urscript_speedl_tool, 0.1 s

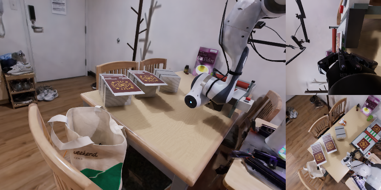R 531 305 881, 73 0 68, 0 100 -1, 4. Camera 439, 7 42 90, 99 -15 0

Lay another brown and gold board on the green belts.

speedl(in_tool([-0.002, 0.023, 0.008, 0.00, 0.00, 0.00]), a=5)
rq_move(255)
